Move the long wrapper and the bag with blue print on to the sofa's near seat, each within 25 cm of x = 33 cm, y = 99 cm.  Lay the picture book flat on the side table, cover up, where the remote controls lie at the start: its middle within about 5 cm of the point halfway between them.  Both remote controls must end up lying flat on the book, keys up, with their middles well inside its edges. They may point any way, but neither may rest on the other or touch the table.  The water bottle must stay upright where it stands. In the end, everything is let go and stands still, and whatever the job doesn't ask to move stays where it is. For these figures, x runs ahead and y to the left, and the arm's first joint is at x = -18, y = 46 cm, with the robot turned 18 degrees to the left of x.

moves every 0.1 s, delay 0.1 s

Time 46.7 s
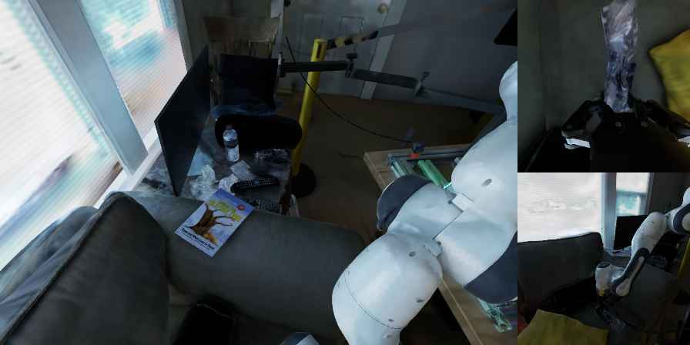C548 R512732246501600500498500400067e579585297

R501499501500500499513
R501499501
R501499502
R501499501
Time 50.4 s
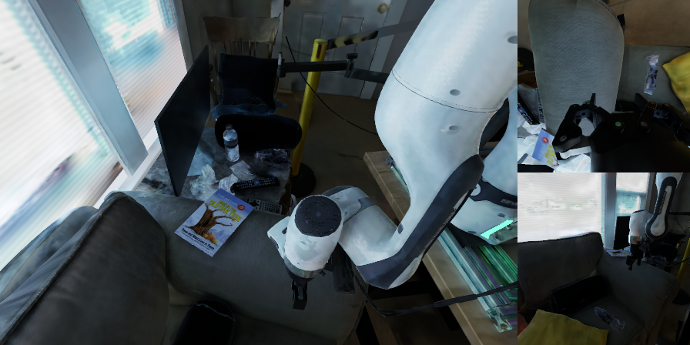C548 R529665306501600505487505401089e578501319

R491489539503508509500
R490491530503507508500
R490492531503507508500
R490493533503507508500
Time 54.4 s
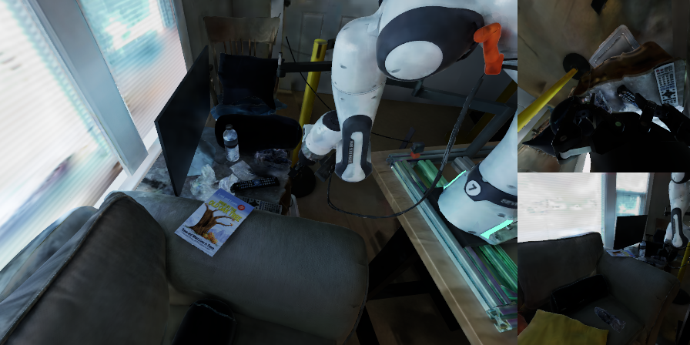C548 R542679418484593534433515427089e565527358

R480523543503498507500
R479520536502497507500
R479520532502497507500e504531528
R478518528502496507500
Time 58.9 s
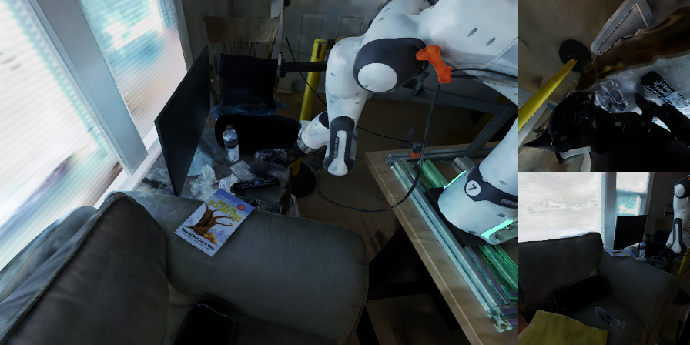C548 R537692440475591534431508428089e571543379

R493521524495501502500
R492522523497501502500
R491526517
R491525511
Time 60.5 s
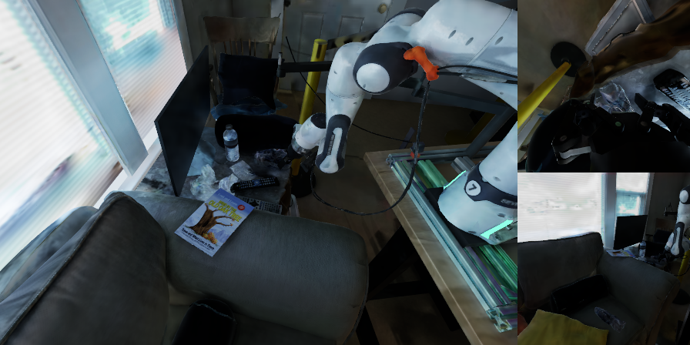C548 R533702448474592531430504429089e577553389

R499510505
R499507504
R499504502
hold
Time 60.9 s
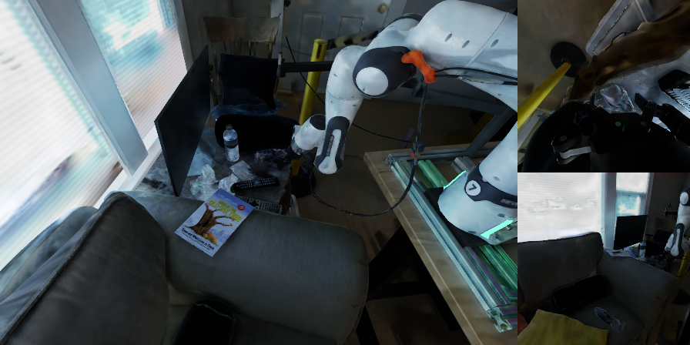C548 R533705449474592531430504429089e578555389

hold
hold
hold
R501499499
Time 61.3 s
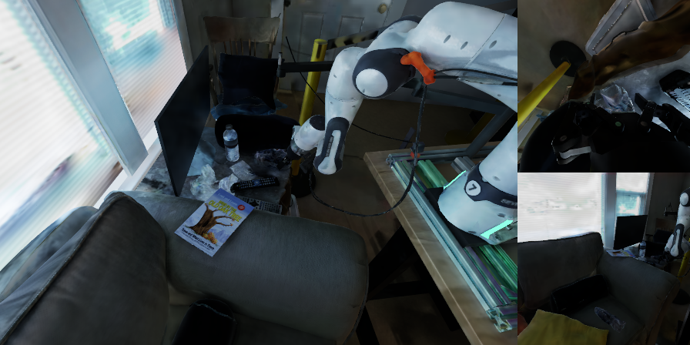C548 R532705449474591531430504428089e578555389

R501499499
R501499499
R501499499
R501499499
R501499499
R501498499
R501499499
R501499499
R501499499
R501499499
R501499499
R501499499
R501499499500500499460
R501498499500500500460
R501498499500500500460
R500498499500500500460
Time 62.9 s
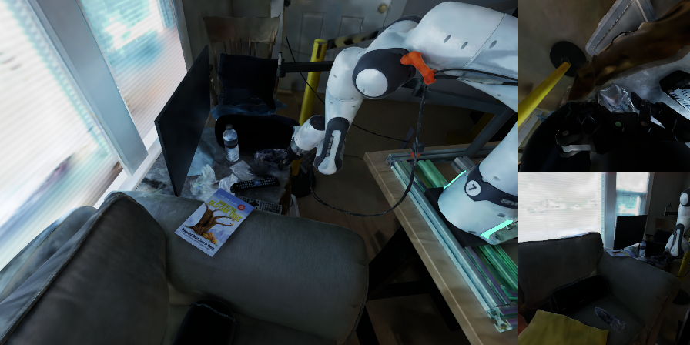C548 R533705449474592531430504428060e578555389

R500499500500500500460
R500499500500500500460
R500500500500500500460
R500500500500500500460
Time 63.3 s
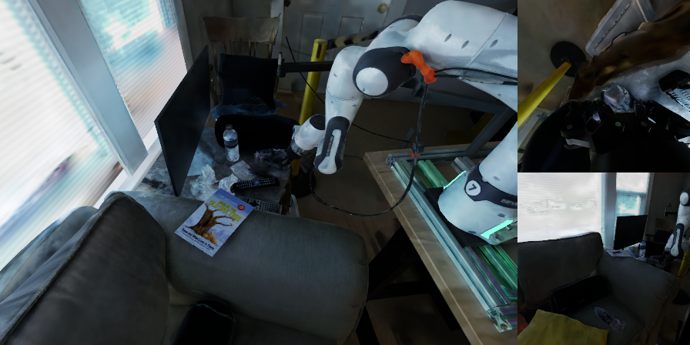C548 R533704449474592531430504428054e578554389

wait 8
R504488485
R508476470
R509463454501500500490
R510453447503501500490
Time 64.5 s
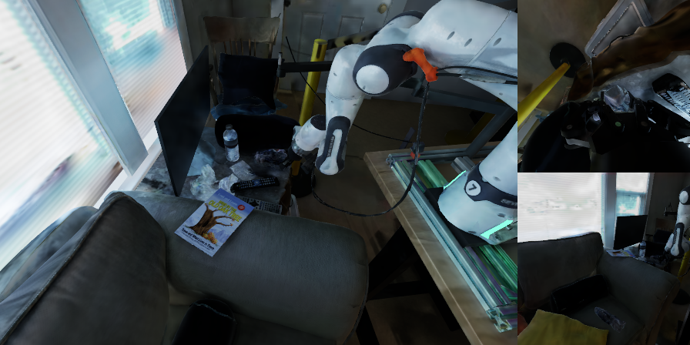C548 R534701442474592529432504427053e575550385

R508446441505502499490
R506442439506503499490
R504441437507504499490
R503441438507504500490
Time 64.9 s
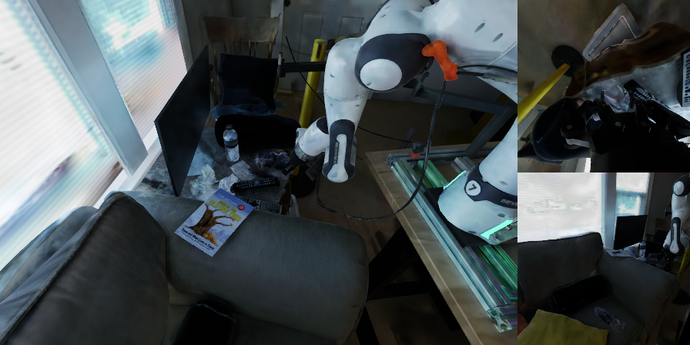C548 R534688423475591533433508426053e567538367

R503448446506504501490e490456430
R503455454504503502490
R502461463503503502490
R501469479503503502490
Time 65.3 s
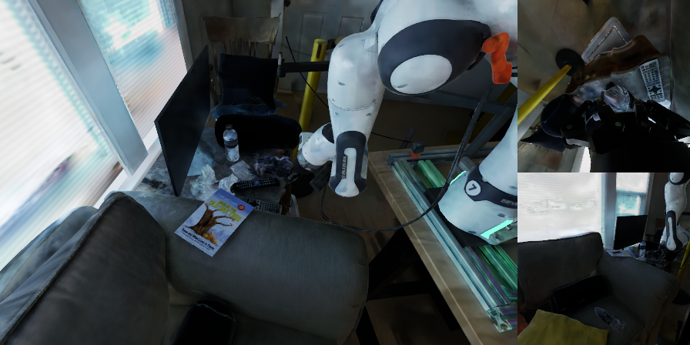C548 R534676403477590536432511427053e564526347

R498471480503502503490
R496473477503502502490
R493472471503502502490
R493476476502502502490
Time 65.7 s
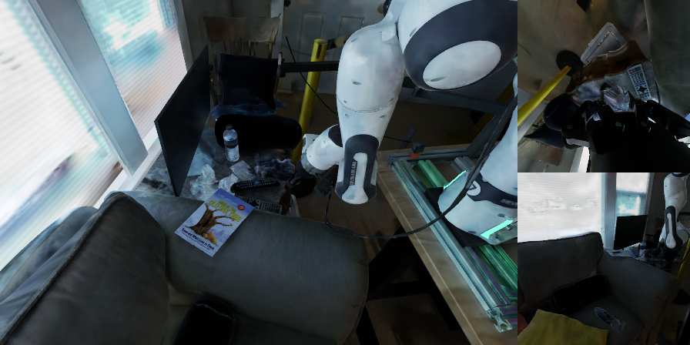C548 R534671395476590537432512427053e565520338

R492476473502503502490
R493476472502503502490
R492474469502504502490
R492477475501504502490
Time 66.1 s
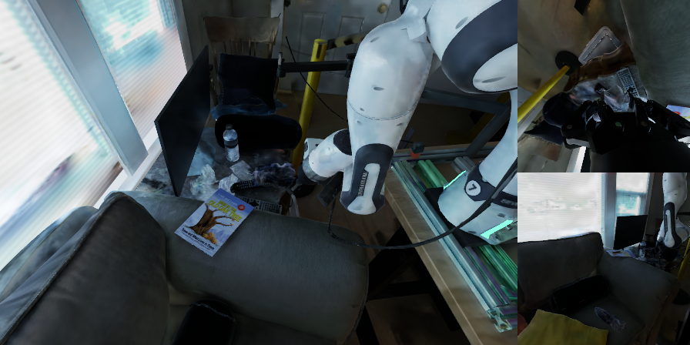C548 R534666384476590537433512427053e568515328

R491478472501504502490
R491479471501504502490
R490479467501504502490
R490482473501503503490
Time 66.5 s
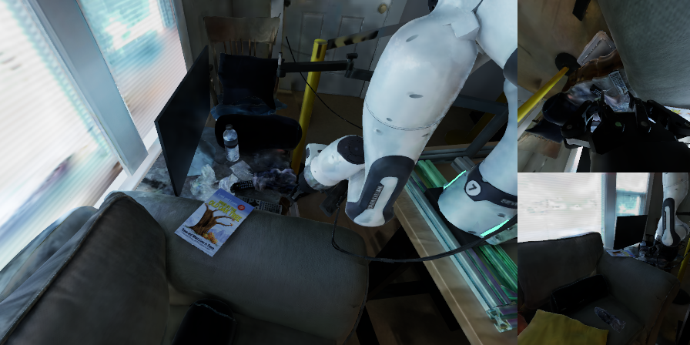C548 R533662373477590537433513427053e572511317

R489484470500503503490
R490485468500502503490
R488486465500502503490
R488487471500502503490
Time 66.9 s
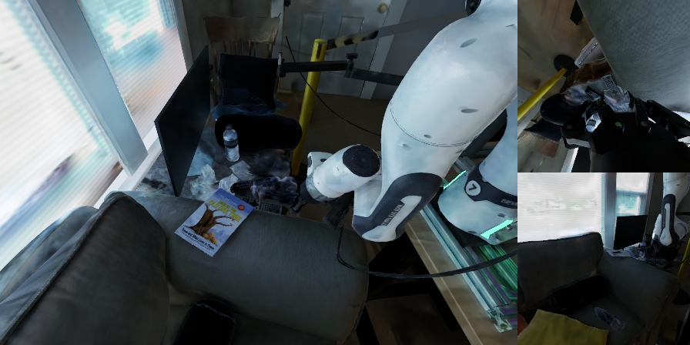C548 R533659359476590536434513426053e578508306

R488489468500502503490
R488490466500502503490
R487491462499502504490
R486492469499502504490
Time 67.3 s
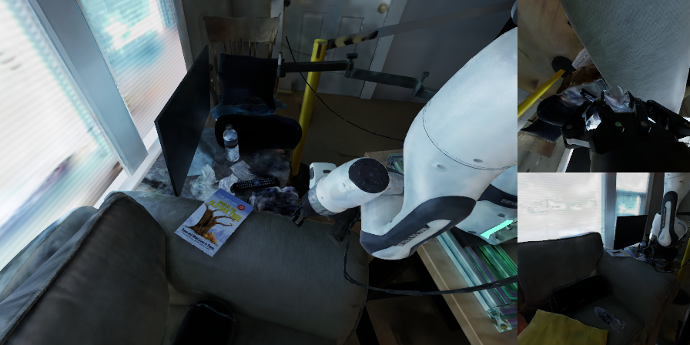C548 R533659349476590535435512425053e583507299

R485493467499502504490
R484493466499502504490
R482493460499502504490
R481494466499502504490
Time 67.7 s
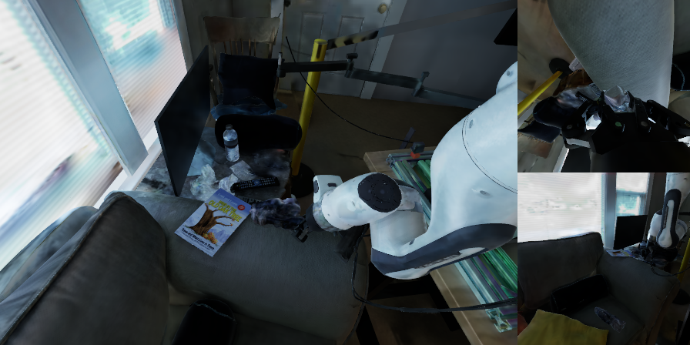C548 R533658336476591534437512423053e591506291

R480495463499502504490
R479495462499502504490
R478496458499501505490
R478496465499501505490
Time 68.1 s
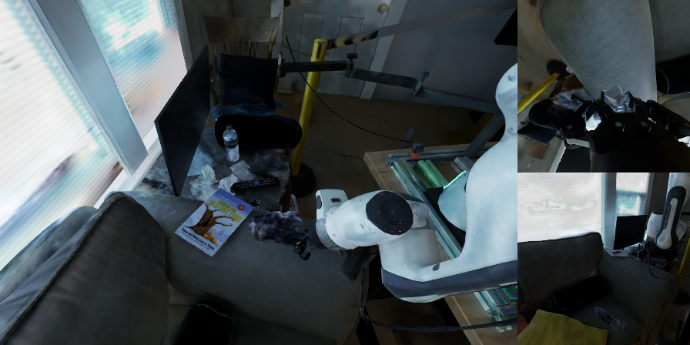C548 R533658326476592532438511422052e597506285

R478498464500501505490
R478499463500502505490
R476499458500502505490
R476500464500501505490
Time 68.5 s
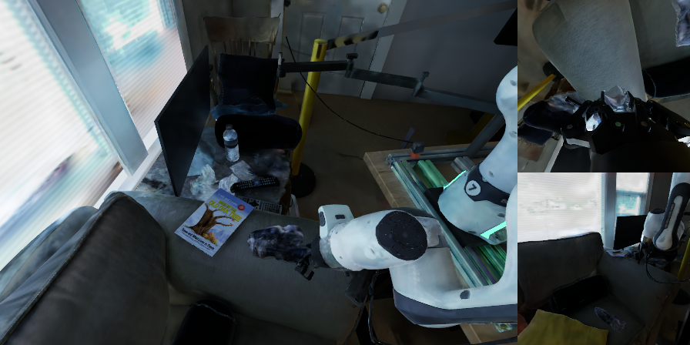C548 R533658314475592530439510421052e604506279

R476500462500501505490
R476501461500501505490
R475501456500501506490
R475501462500501506490
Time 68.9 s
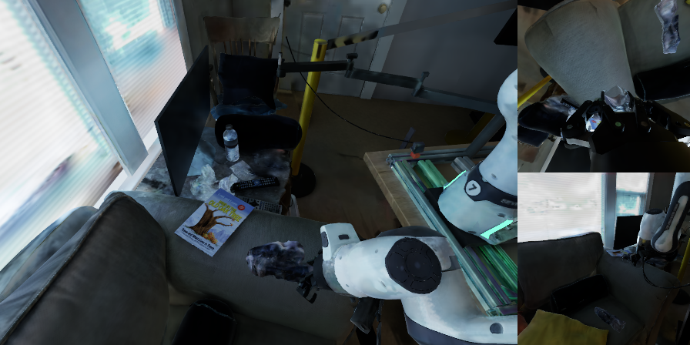C548 R532658302475592529441509420052e610508274

R476505461499501506490
R476509459499501505490
R475512455499500505490
R476511462499500505490
